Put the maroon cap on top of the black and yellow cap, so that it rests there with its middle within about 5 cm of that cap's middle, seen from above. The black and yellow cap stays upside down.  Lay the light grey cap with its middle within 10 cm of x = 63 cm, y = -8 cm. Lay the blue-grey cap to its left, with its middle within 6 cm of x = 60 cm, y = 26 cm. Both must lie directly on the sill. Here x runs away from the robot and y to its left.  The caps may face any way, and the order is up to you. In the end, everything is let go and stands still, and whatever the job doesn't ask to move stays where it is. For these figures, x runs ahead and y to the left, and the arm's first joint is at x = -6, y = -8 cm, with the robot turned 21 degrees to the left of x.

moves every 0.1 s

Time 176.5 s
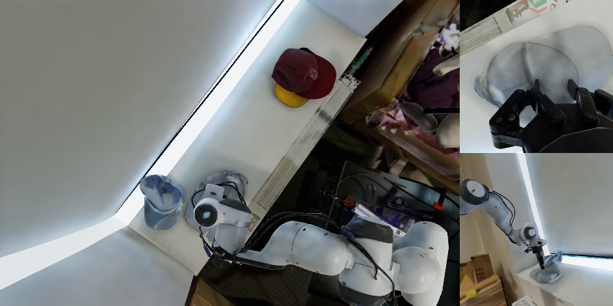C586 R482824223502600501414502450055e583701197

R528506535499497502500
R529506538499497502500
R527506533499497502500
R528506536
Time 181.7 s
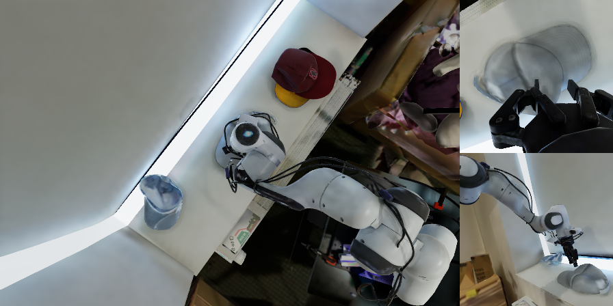C586 R506814279497600501411498454056e595696216

R467477453502518503500
R479485466502514502500
R478487470502515502505
R476486472503516504505
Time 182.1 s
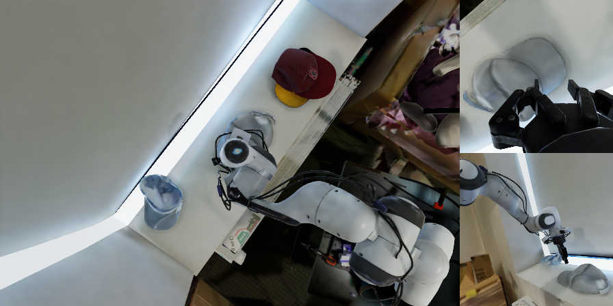C586 R497812268495600503406497465059e593695210

R470485469503518505500
R475486474503515504500
R473487472503515504500
R470488471503516504500
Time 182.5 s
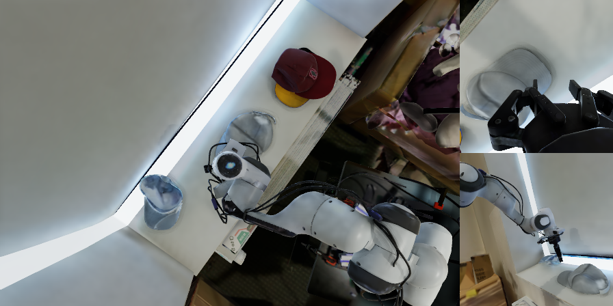C586 R490810260493600505403494477061e591695206

R465488469503518505500
R471490475503515504500
R470490474503515504500
R468490473503516504500
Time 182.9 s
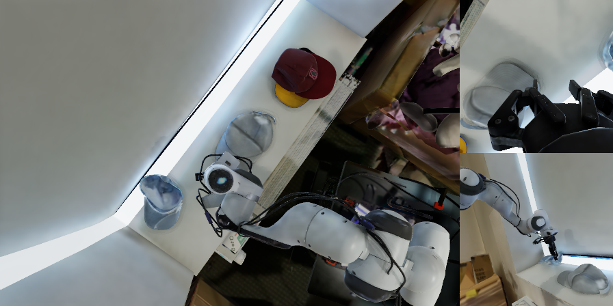C586 R482809252490599507401491490061e588696201

R464489470504518505500
R470490476503514504500
R469491474504514504505
R468491474504516504505
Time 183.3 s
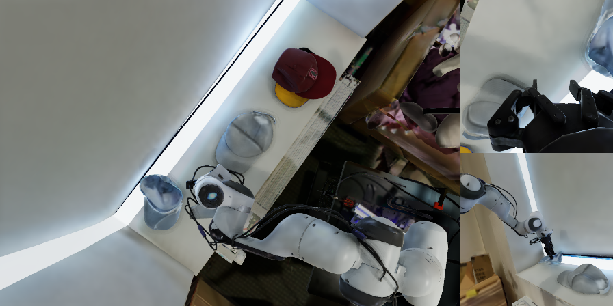C586 R473808244488599510401488502064e585699197

R464490472504518505500
R472491477504514504500
R471492476504514503500
R469494475504514503500
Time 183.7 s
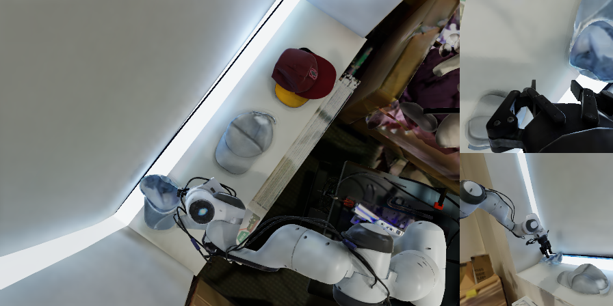C586 R465807236486598513402484514066e581702192

R468494474504514503500
R474494479504512502500
R478495481504510501500
R481495485503509500500
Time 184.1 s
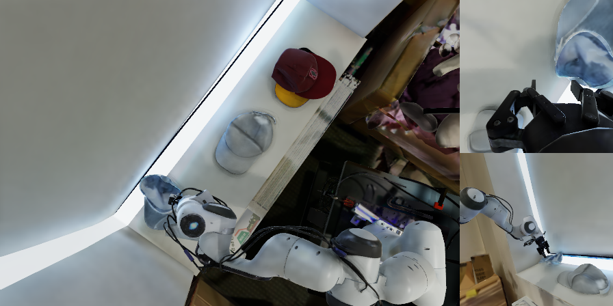C586 R457808229484597516405481523066e577707188

R483494487503509500500
R485494488503508500500
R487493490503508500500
R489493491503507500500
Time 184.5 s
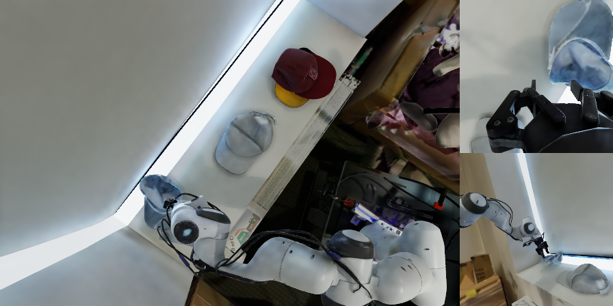C586 R453809225484597517406480527066e575712187

R491492492503506500500
R492492493503506500500
R493492493503506500500
R493492493503506500500
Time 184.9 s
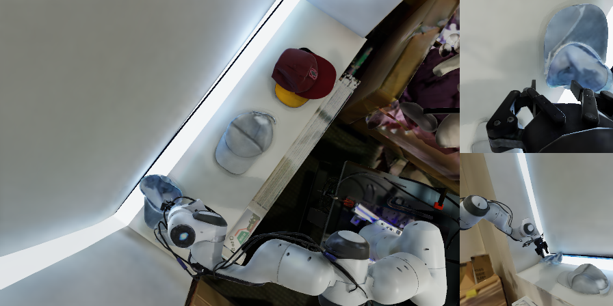C586 R450810223484597517407479529066e574714186

R496492494503505499500
R498491496503505499500
R500490498503504499500
R500490500503504499500
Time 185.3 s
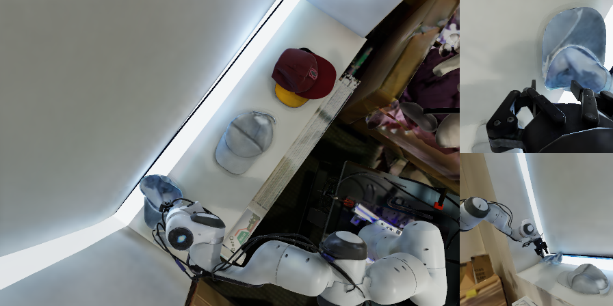C586 R449810222484597518407479530066e573716185

R501490500503504499500
R502490499502504499500
R501491499502503500500
R501493499
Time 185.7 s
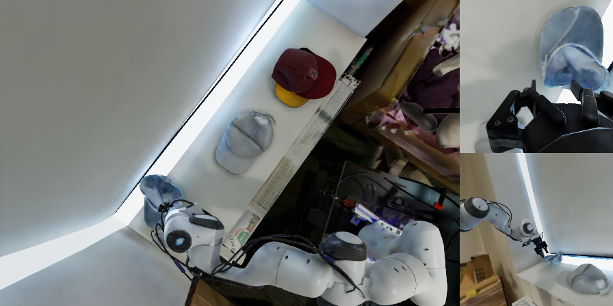C586 R448809222485597520408479532066e573716185

R502496499
R503497500
R503498500
R503498500
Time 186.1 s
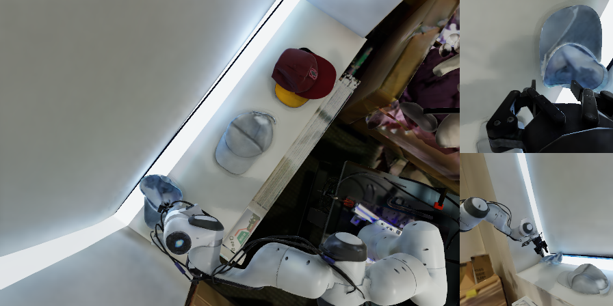C586 R448808222485597521408478533066e573716185

R503498499
R503499499
R503500499
R503501499
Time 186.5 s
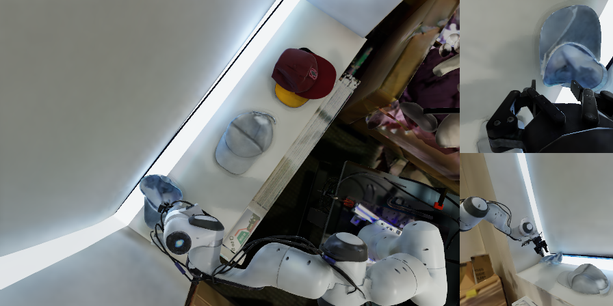C586 R449807222485597521408478533066e573715185

R502501499
R501501499
hold
hold
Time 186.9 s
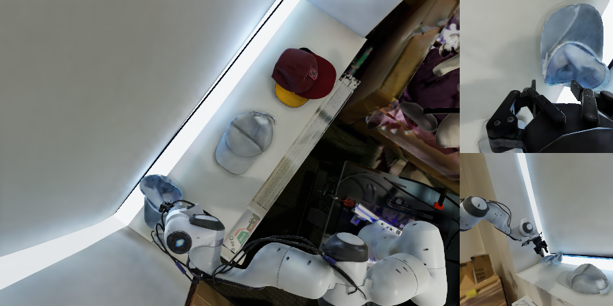C586 R450808223485597521408479533066e573715185

R499500499
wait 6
R499515497502503504500
R499526495503505507500
R501528494503506506500
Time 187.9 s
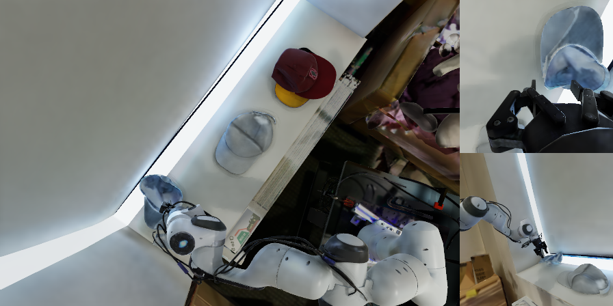C586 R449810222482596521409476533066e574714184

R500529498503505504500
R497525504503504502500
R494522510503503502500
R493518512503503502500
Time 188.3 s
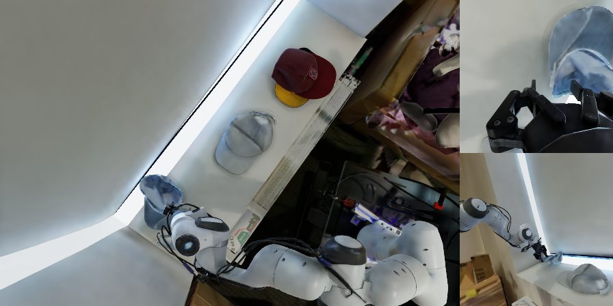C586 R450817220481596522410474535066e573716182

R491516511502503502500
R491515510502503502500
R490513509501503501500
R489513509501503502500
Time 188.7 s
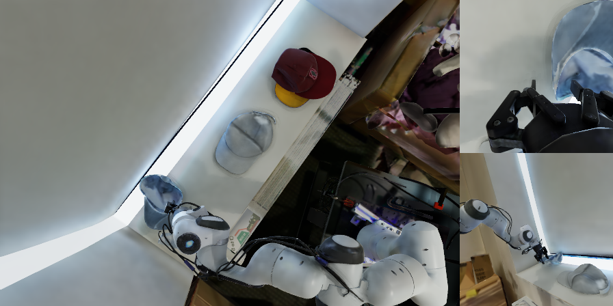C586 R450821221481595523410474534066e572718183

R488511509501503502500
R488511508501503502500
R488510508501503502500
R488508507501503502460
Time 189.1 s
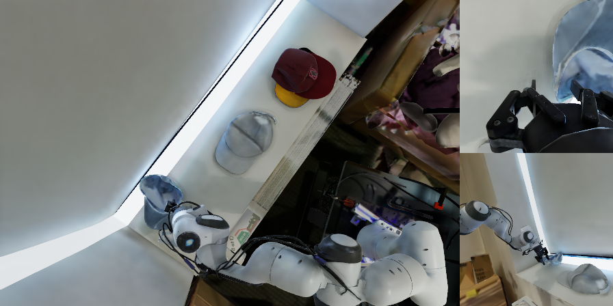C586 R450823222481595523410474534066e572719183

R489505506501503502460
R489504506501503502460
R490503506501503502460
R490503506501503502460
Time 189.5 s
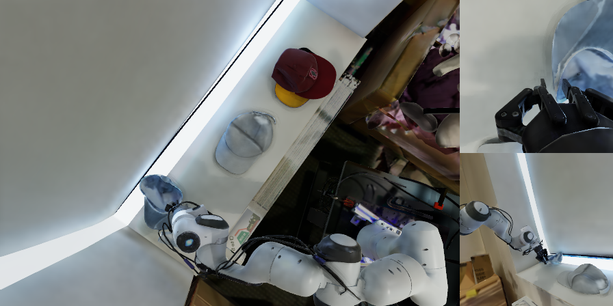C586 R450823222481595523410473535031e571720183

R491504506501503502465
R491504506501503501475
R491504506501503501484
R492504505501502501487
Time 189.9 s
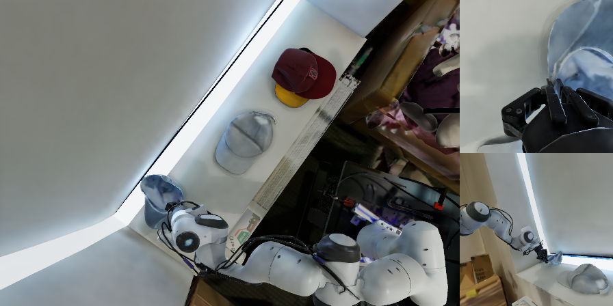C586 R449823222480595524411472536013e571721183

R494504504500501501488
R497504502500501500488
R499503501
R499503501
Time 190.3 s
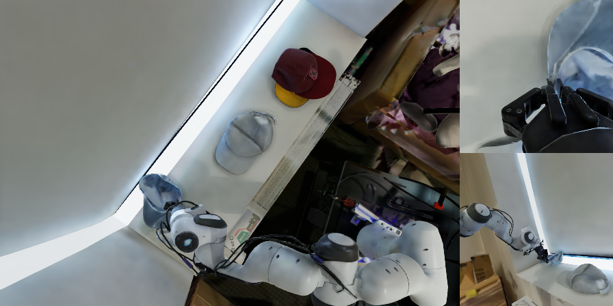C586 R447824223480595525411471536013e570722183

R500502501
R500502501
R500502501
R500502501
R500502501
R500502501
R500502501
R501502501
R509488500
R518474499
R533471499
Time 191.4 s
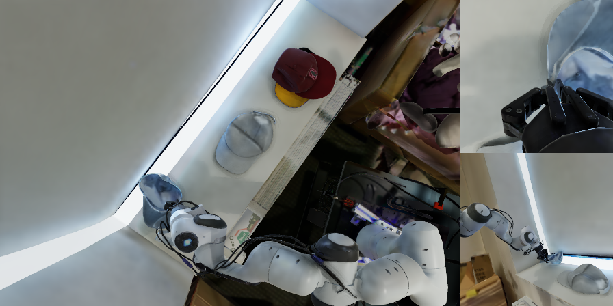C586 R447823223480595525412471537013e570722183

R547469497
R552473493
R560480490
R565485488
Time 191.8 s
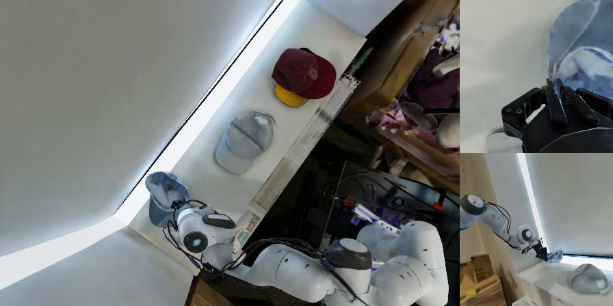C586 R457818224480595526412471538013e575711181

R565488489499497499490
R567489489499497499490
R564489489499497499490
R560488489499497499490
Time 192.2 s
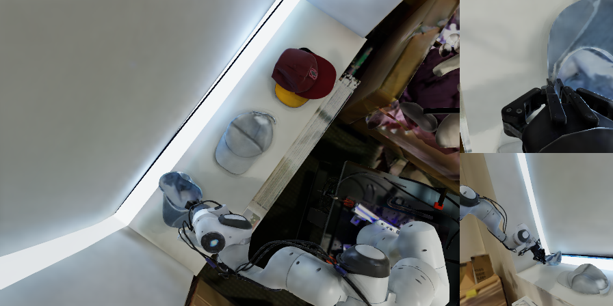C586 R470818224480595526412472539013e581701179

R552488488499497500490
R540493488500497500490
R529498489
R521503490
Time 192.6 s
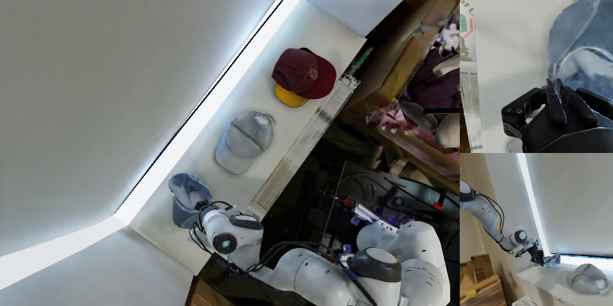C586 R478819223481595525412472538013e585697178

R515504492
R512504493
R510502493
R508503493
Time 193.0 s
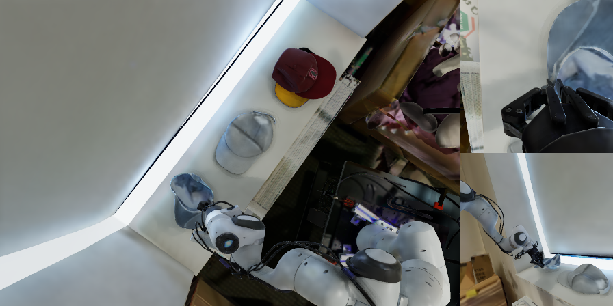C586 R479821223481595525412472538013e585697178

R508504493
R507506493
R507504493
R507501492
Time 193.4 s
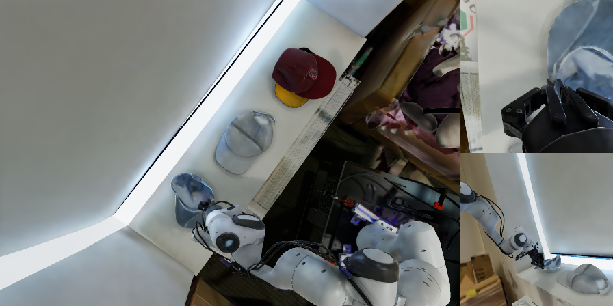C586 R480823223481595526412472537013e584698178

R507499492
R507499492
R507499492
R507499492
R507498492
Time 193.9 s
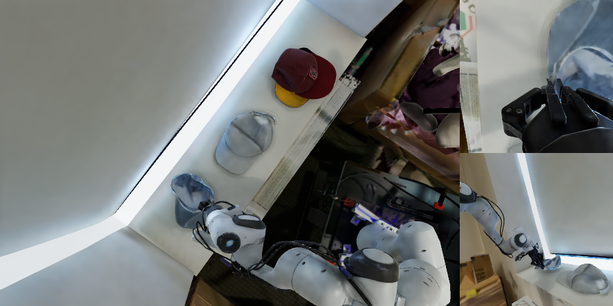C586 R479823223480594526412471537013e584698178

R508498492
R508498493
R507498495
R504498498
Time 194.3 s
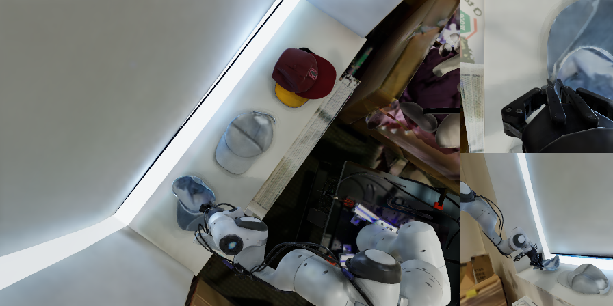C586 R481823221480595525411471536013e585697177

R502498501
R500498502
R499498503
R498499503
R498499503
R498499503
R498499503
R498499503
R498499503
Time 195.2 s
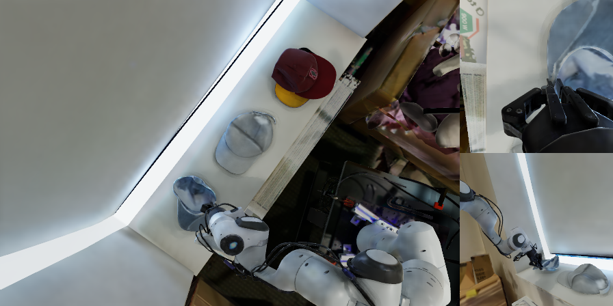C586 R482823221480595525411472536013e585696178

R498499502
R498499501
R498499500
hold
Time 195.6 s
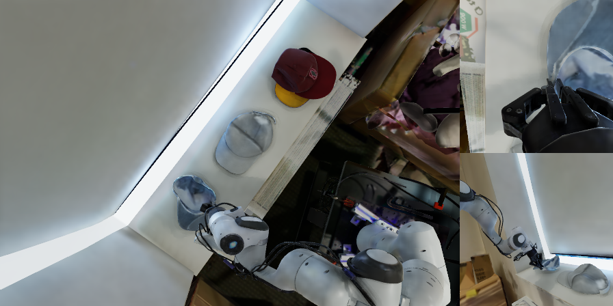C586 R482823221480595525411471536013e585696178

hold
hold
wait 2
R500501500500500499538
R500501500500500500538
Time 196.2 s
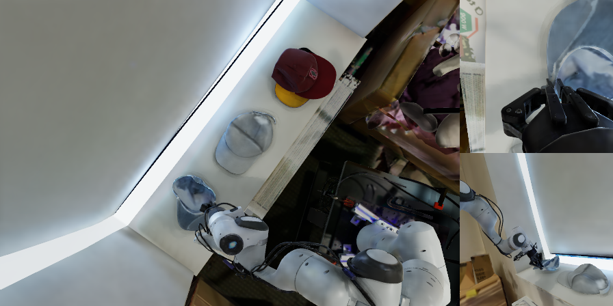C586 R481823221480595525411472536018e585696178

R499501500500500500537
R500501500500500500528
R500501500500500500519
R500501500500500500511
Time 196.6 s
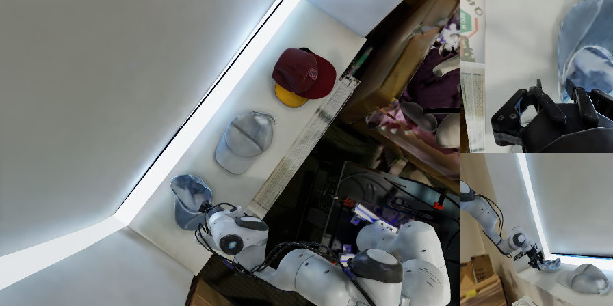C586 R481822221480595525411472536048e585696178

hold
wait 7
R505480494
R510459489
R523442482500500500515
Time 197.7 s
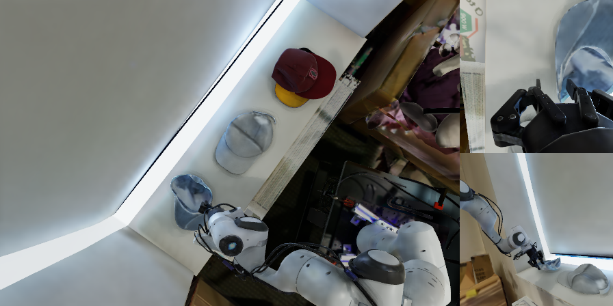C586 R481819221480595525411471536052e588694177

R538431477499500500515
R556432473498501500534
R551452478498502499525
R559458477497502499521
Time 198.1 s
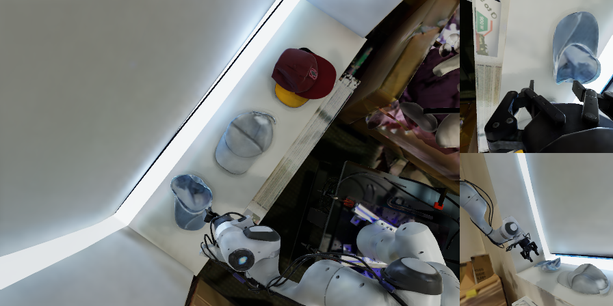C586 R489801215480594526411471535076e601683176

R545475483498502500516
R533485488498502500508
R522493491
R514497494
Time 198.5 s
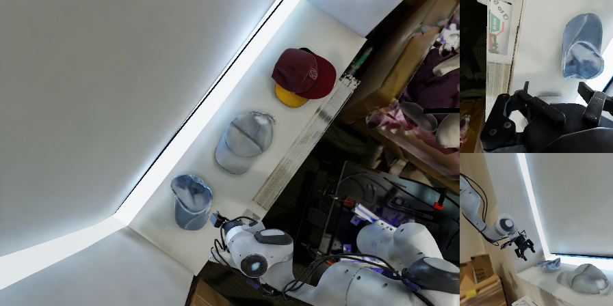C586 R497797213480595525411472535087e609677177

R509498496
R507497496
R506496496
R504496497
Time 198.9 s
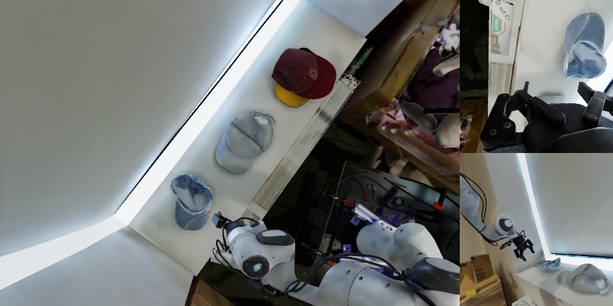C586 R498797212481595525411472536087e610676177

R503497499
R501498500
hold
hold
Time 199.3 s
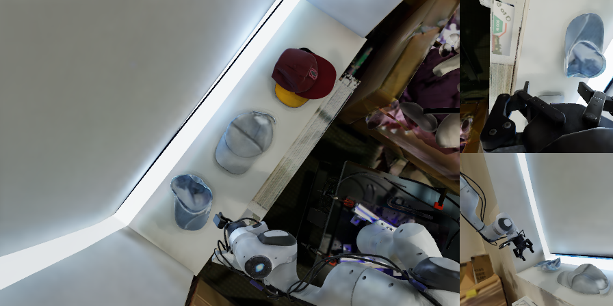C586 R499796212480595524411472537087e612676178

hold
hold
hold
hold
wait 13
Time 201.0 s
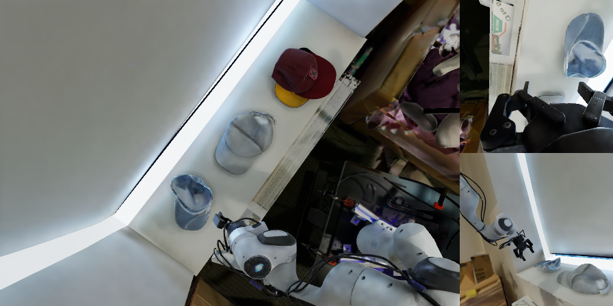C586 R499796212480595525411472537087e611676177

done
